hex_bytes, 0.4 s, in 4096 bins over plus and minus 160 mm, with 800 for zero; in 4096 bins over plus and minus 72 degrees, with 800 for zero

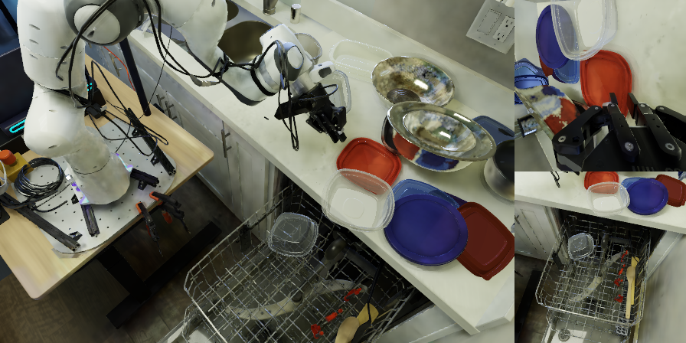R 233 739 631, 57 71 -42, -57 71 42, 21. Camera 812, 0 82 57, 100 0 0

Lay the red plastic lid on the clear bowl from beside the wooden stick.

7FB7F77F9800800800C11
